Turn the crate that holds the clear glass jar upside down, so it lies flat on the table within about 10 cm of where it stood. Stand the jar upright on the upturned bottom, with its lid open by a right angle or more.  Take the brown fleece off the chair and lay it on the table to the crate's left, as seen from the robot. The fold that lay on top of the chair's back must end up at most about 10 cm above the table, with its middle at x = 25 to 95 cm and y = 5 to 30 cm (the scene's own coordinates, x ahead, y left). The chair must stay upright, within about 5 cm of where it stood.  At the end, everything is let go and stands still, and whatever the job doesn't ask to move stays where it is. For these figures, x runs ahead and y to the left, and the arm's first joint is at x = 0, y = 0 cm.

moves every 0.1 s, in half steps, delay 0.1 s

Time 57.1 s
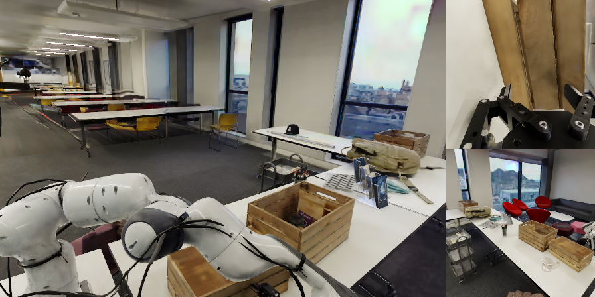C515 R523661408447523582504404529088e468581379

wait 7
R503498492500500498500
R509498483498500496500
R515496469493498491500
R521496458489498485500
R522474454480496476500
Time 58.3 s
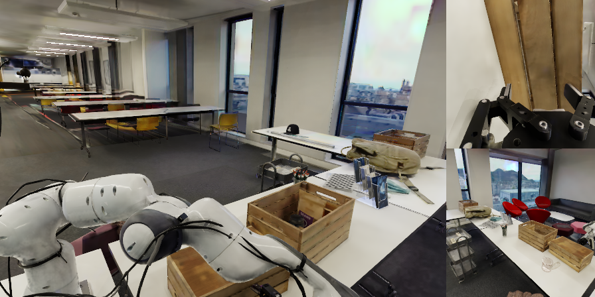C515 R525660405447525581502405531088e468579378

R524452454471494468500
R517402468467494461500
R509360485464494457500
R494332503464494455500
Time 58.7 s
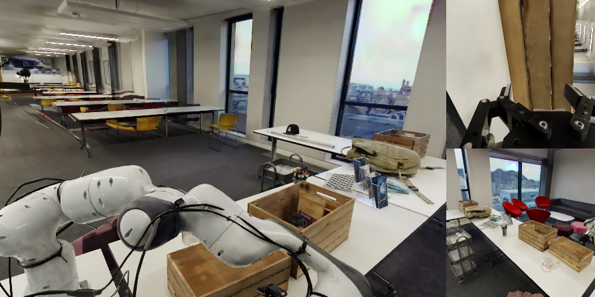C515 R530653397450544574485411543088e465567381

R481322512464496455500
R459342536466498457500
R439368557466500459500
R422420579473500468500
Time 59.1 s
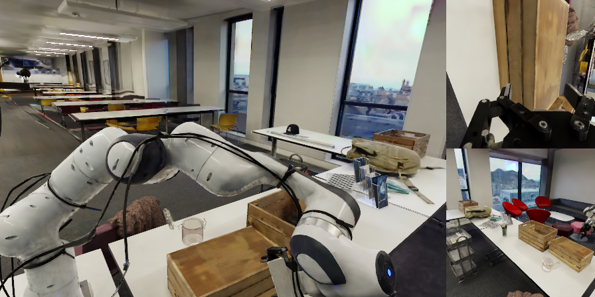C515 R533628399460568561465427559088e455540392

R411462590478502476500
R408492594483504483500
R422506569487506489500
R425506565487506491500
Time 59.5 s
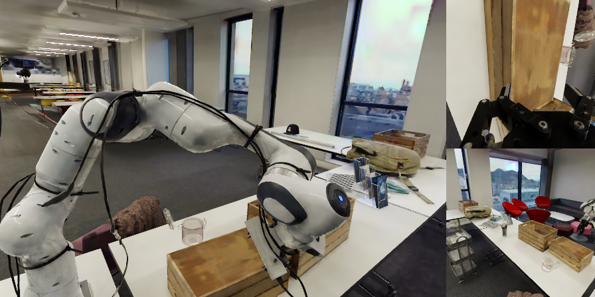C515 R525623413466578552456438565088e441522401

R431504564487508489500
R432500572485508489500
R439496563487508491500
R438496568487506489500
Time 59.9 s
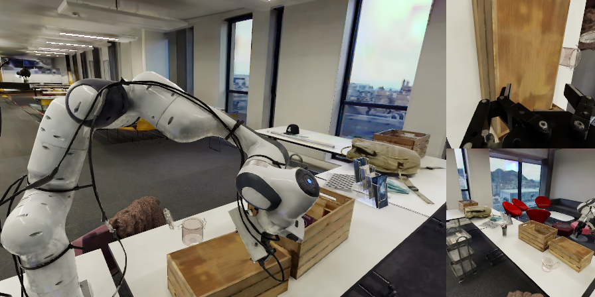C515 R518624423470583546454445569088e431515404

R438496570485506489500
R434500576485506487500
R441498563487506489500
R439498563487506489500
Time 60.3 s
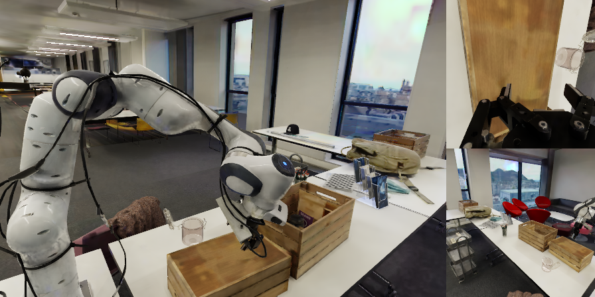C515 R512625435474588540451452573088e423511405

R439498563487508489500
R438500570485508489500
R443500559487506491500
R443500561487506489500
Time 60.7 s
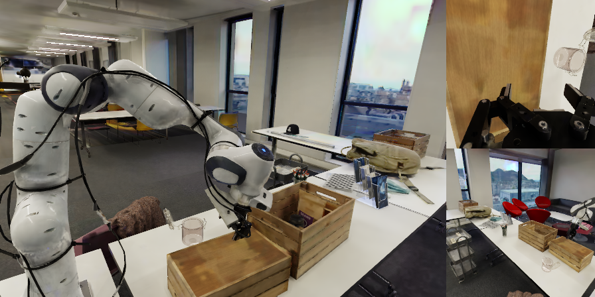C515 R506625445478592533449460576088e416508406

R443502561487506489500
R440502567485506487500
R446502555487506491500
R445502557487506489500
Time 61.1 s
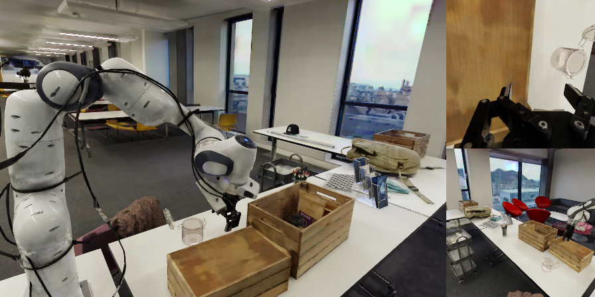C515 R499625456482595526447469579088e411506406

R447502557487506489500
R443504563485506489500
R450502552489506491500
R451504556489506489500
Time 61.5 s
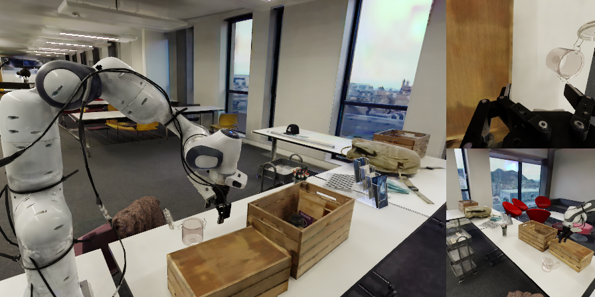C515 R493626467487597518446477581088e407506408

R451506556487506489500
R447508563485506489500
R452506552487506491500
R454522552489506491483
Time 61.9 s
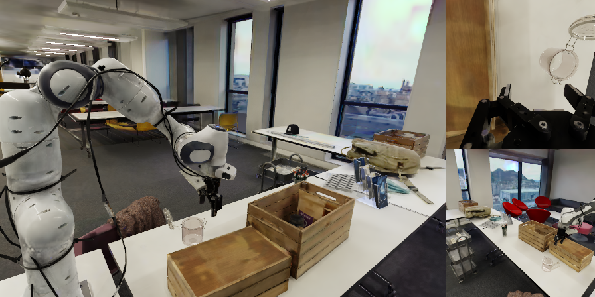C515 R487626478491599511445486582088e406506410

R460536550487506491483
R460550552487506489485
R468550543489506491495
R477558532492506495469
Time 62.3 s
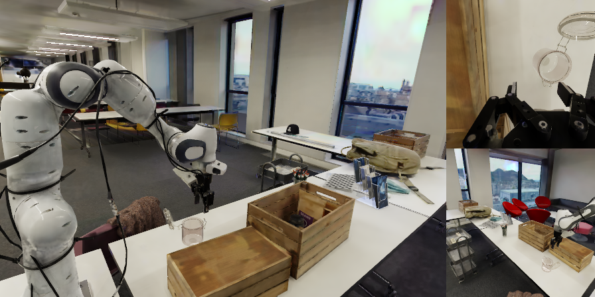C515 R481630486496600505445494583070e406506413

R485558517494506497469
R493556509496506496472
R495550508496506496481
R495542506496506496491
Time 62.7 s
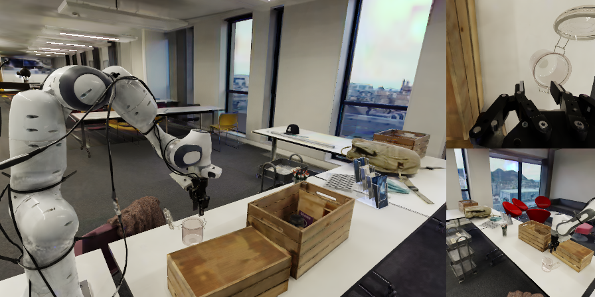C515 R479637489498600502445497584040e408508418

R493536507498504498500
R494530504
R496526504498504498500
R496524504
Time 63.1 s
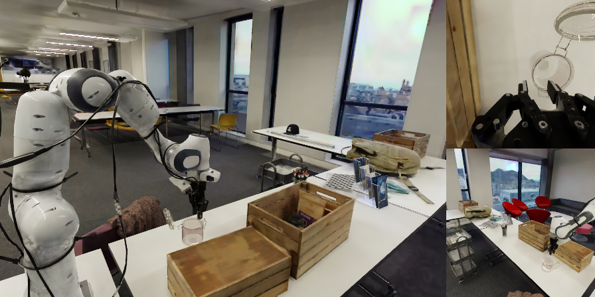C515 R478641491499600501445499584039e410509420

R496524504498506498500
R496522504
R500516502
R502512500
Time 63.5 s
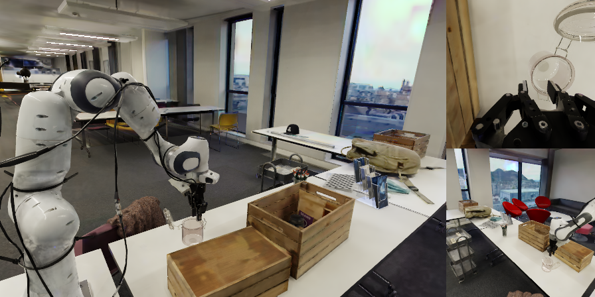C515 R477644491499600500445500584039e410510422

R502508500
R502506500
R502506500
R502506498
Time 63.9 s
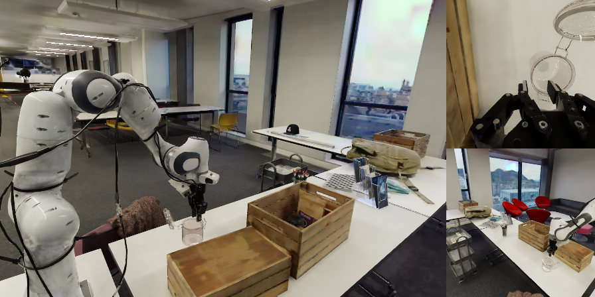C515 R477644491499600500446500584039e411510422

R502506498
R502504498
hold
hold
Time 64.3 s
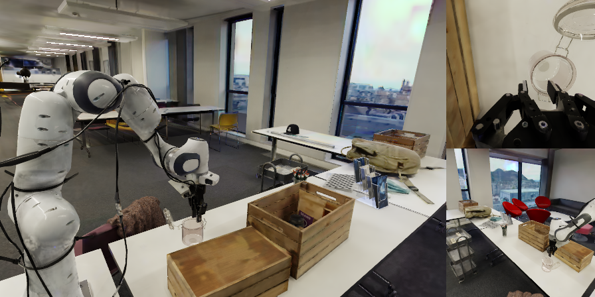C515 R477645492499600500447500585039e411510422

hold
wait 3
R498516498
R498534498
R496550498
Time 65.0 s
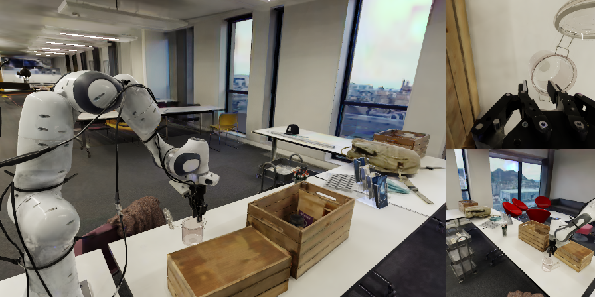C515 R478646492500600500447500585039e412511423

R496560496
R496548496
R496542496
R496534498
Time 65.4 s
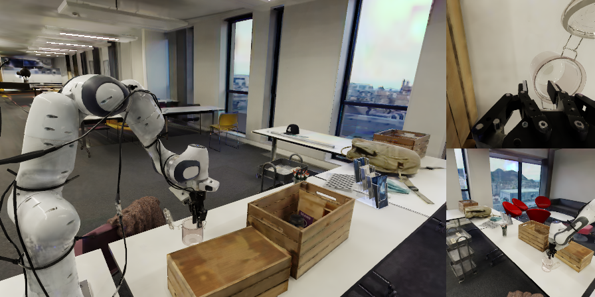C515 R478653491500600499447501585039e414513426

R494530501
R494522501
R494520501
R494520501
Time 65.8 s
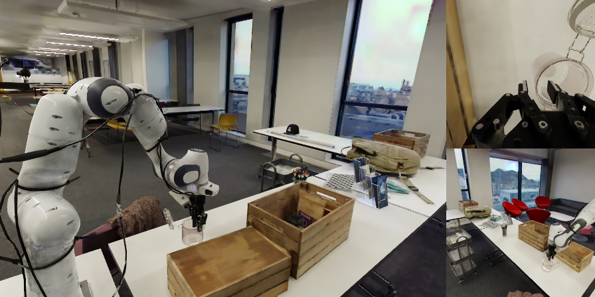C515 R478657491500600499447501585039e416514428

R494520501
R494522501
R494524501
R494518501
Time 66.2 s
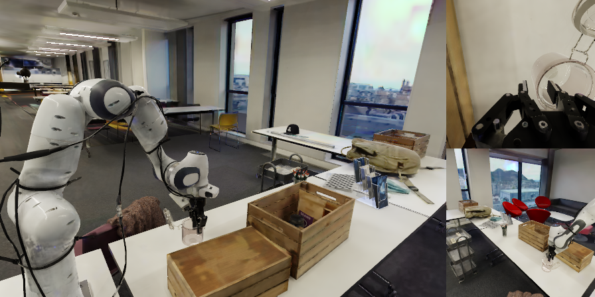C515 R478659491500600499447501585039e417515430

R494512501
R494506501502500502460
R494502503502500502460
R494502503502500502463
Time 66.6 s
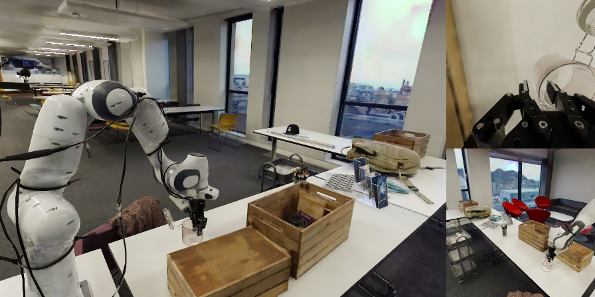C515 R478661491500600499447501585027e417516430

R494502501502500502472
R494502501502498502482
R496502498500498500490
R496502498500498500490
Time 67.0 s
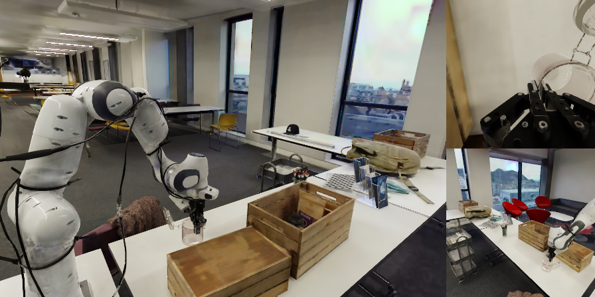C515 R478661491500600499447501585010e417516430

R496502498500498500490
R496502498
R496502498
R496502498
R496502498
R496502496
R496502496
R496502496
R496502496
R496502496
R496502496
R496502496
R496502496
R496452496
R496404496
R496358496
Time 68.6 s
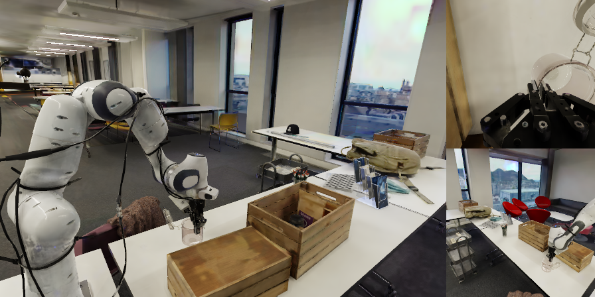C515 R477660492500600500446500584010e416515429

R498314496
R499338494
R501332492
R501332488
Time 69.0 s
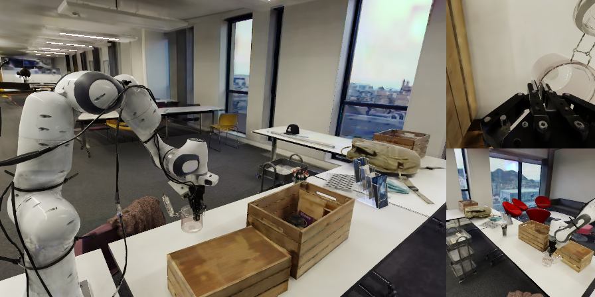C515 R477641493500600501446499584010e409509421

R515336463496506500490
R529338439496510500490
R529376441496510498490
R534412427496514498490
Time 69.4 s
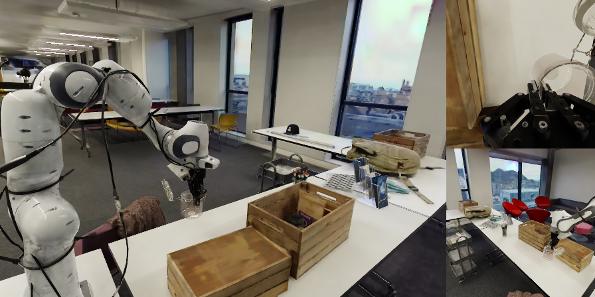C515 R478623489499600502449498586010e403506413

R535444419496516498490
R538462404494520499490
R531468415494516499490
R531466411496516498490
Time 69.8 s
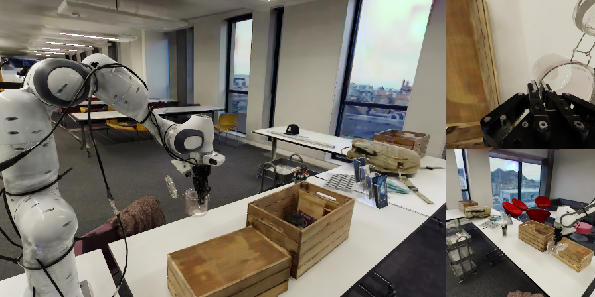C515 R484621478499600501455499589010e401504408

R531462411496518498490
R536460403498520498490
R529460417498516498490
R529460415498516498490
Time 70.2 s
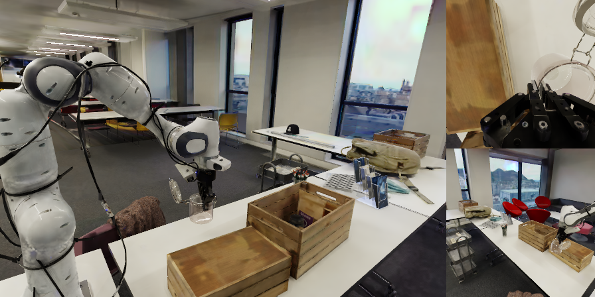C515 R489621467499600501463499593010e401504405

R531462413498516498490
R534464405498518498490
R529464417498514498490
R531464415498514498490
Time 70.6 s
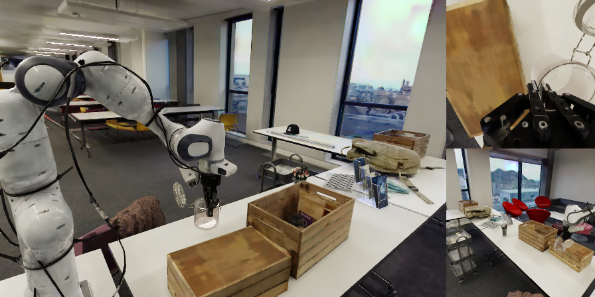C515 R493621456499600501471499596010e400504402

R531464413498516498490
R536464407498518498490
R529464421498514498490
R531464417498514498490
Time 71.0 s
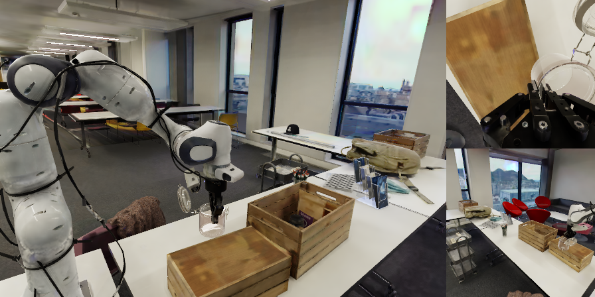C515 R498621445499600501479499598010e400503400

R531464415498516498490
R534464407498518498490
R529464419498514498490
R531470419498514498490
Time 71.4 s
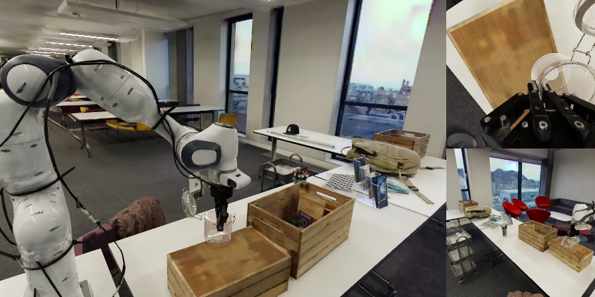C515 R503621433499600501487499599010e401503398

R532474423498514498490
R534478425496514498490
R534482429496514498490
R530482449496510498490
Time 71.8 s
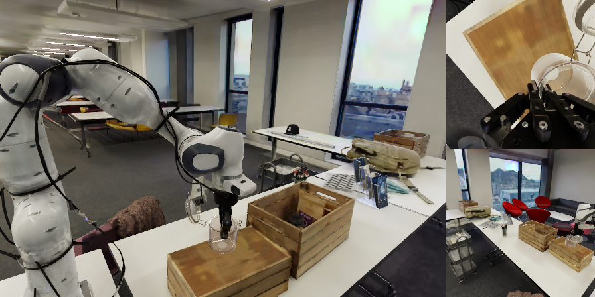C515 R505621424499600501494499600010e401504397

R525492468496506498490
R523498482
R523502488
R521502490
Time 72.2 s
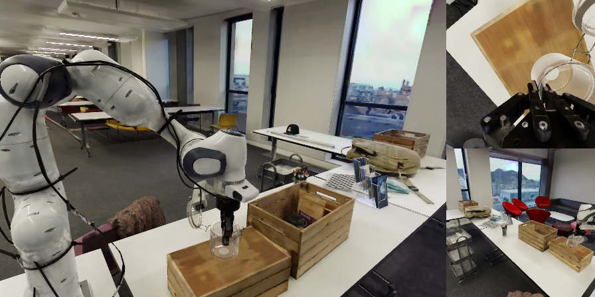C515 R506624421498600500496500600010e403504398

R519502490
R517496491
R515494491
R515496491
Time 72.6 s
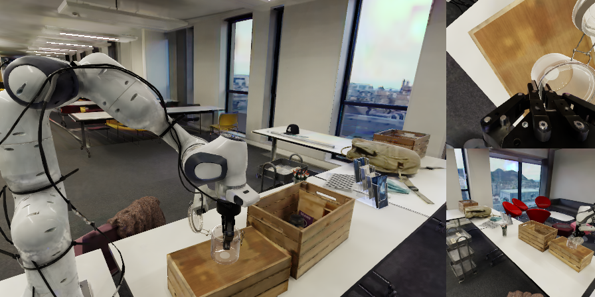C515 R507626420498600500496500600010e405504399

R515500491
R513500491
R513500491
R513500491500502498527
R513500491500502498527
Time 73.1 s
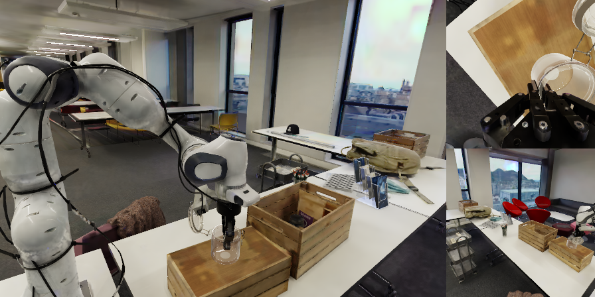C515 R507626420499600500496500600010e405504399

R513500491500502498526
R509498491500502498517
R507496493500500500509
R506496497
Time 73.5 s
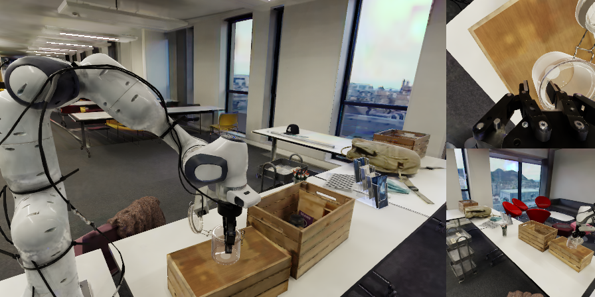C515 R508627419500600500496500600036e405504399

R504496500
R502496504
R502496504
R502496504
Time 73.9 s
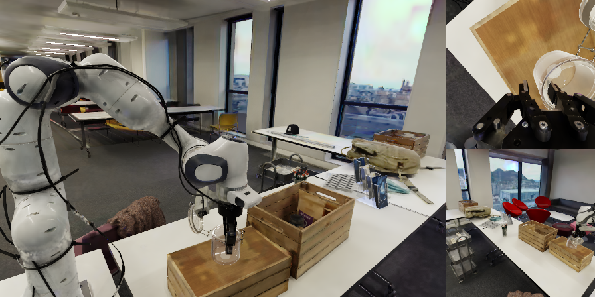C515 R508626419500600500496500600037e405504399

hold
hold
hold
R496500498
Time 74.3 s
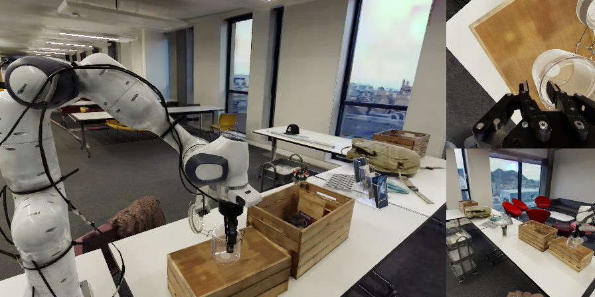C515 R509626419500600500496500600037e405504399

R496500498
R496500498
hold
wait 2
R500450500
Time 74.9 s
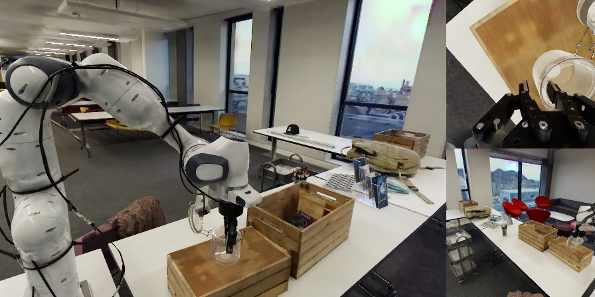C515 R509626419499600500496500600037e405504399

R500400500
R500356500
R496328498
R486322503
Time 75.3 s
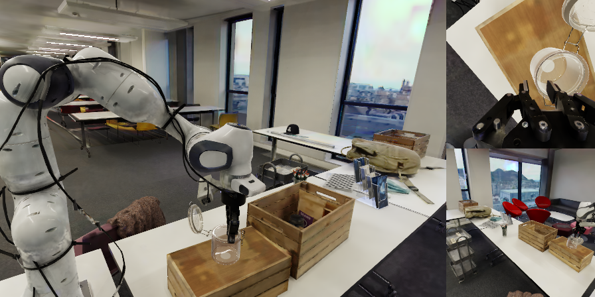C515 R510611420497600501495499600037e401504396

R477326512497502494500
R461374533496504494500
R448418551494504497500
R441456561494504497500
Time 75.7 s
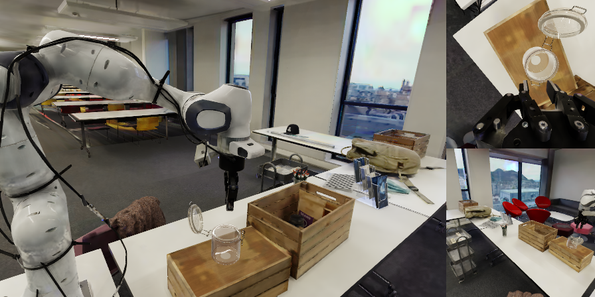C515 R506589425498600503495497600037e393503392

R454480546492504497500
R452494546492504497500
R446502547494504497500
R436506556494504497500
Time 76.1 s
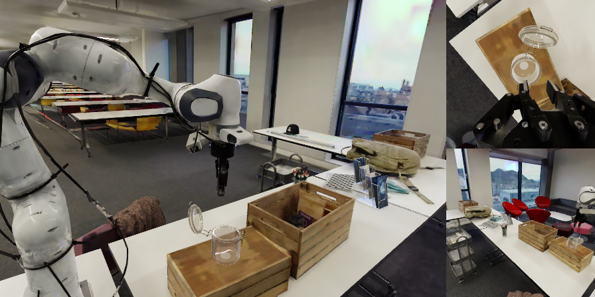C515 R500586434498600502495498600037e389503391

R442506547496504494500
R438506549496504494500
R436506552497504494500
R433506560497504494500
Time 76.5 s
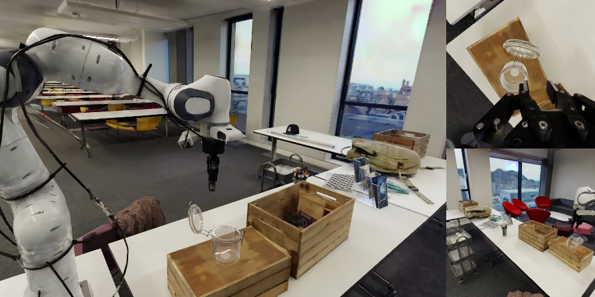C515 R492587444497600501494499600037e387503391

R442506549497504494500
R442506553500506496500
R440508555500506496500
R435508564502506496500
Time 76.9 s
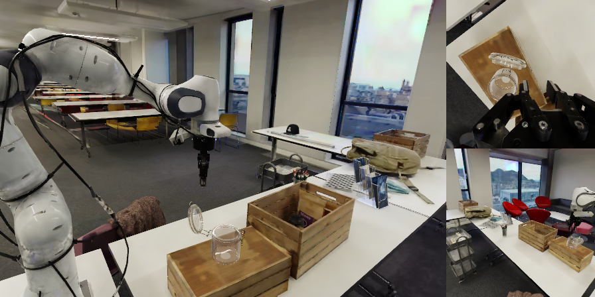C515 R484587453498600500494500600037e384503391

R444508553500506496500
R442510555499506494500
R442512555501506494500
R437514564501506494500
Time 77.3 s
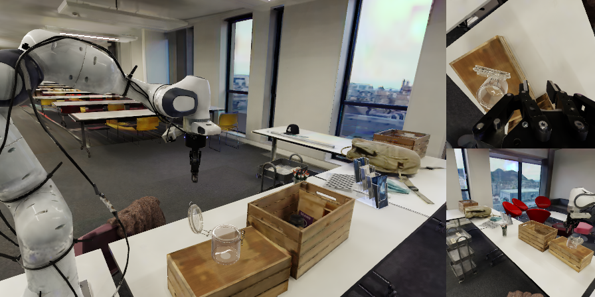C515 R476588463497600499494501600037e383503391

R448514553501506494500
R450518554501506494500
R451522558503508494500
R447526567503510494500
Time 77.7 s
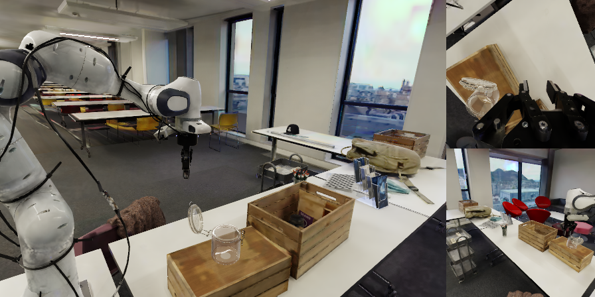C515 R468589472497600498494501600037e383503392

R459526558503510494500
R459530560501512494500
R459536564503516494500
R456540572503518494500
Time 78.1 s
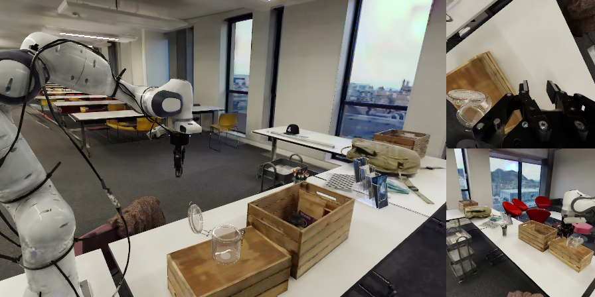C515 R460591481497600499497501600037e383503394

R463538561503516494500
R463540561501516494505
R461542564501518494505
R456546572503520494500
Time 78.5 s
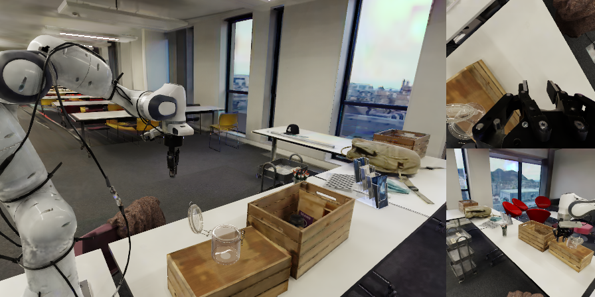C515 R453595489497600498503502600041e384503397

R465540561503516494500
R463540563503516494500
R463542565504516496500
R458544574504518496500
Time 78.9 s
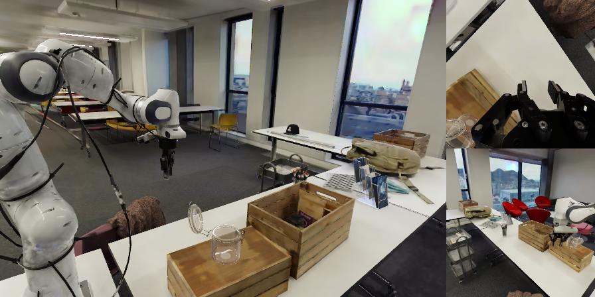C515 R445601498498600498509502600041e386503401

R466536567504516496500
R464538571504516496500
R464538573504516496500
R459542580504518496500
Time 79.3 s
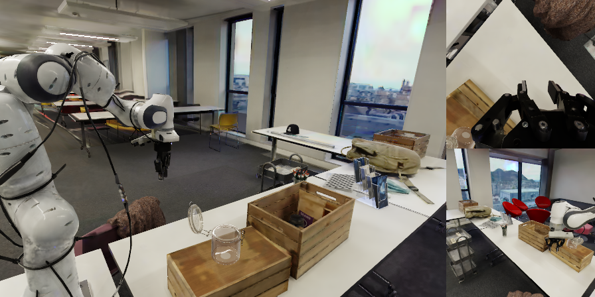C515 R438606507497600498515502599041e388503406

R468536569504516496500
R468538571503516494506
R468538573503516494506
R463540579503516492505
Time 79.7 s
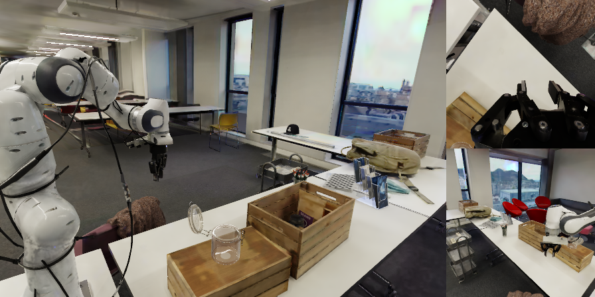C515 R431611515497600499521502598047e392504412

R470536569501514494500
R468538571501514494500
R466538575503514494500
R461542582503516494500
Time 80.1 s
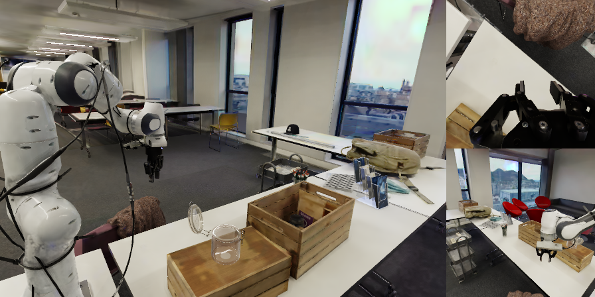C515 R424615524497600498527503596047e395506418

R466536571503514494500
R464538573503514494500
R462538577505514494500
R457542584505516494500
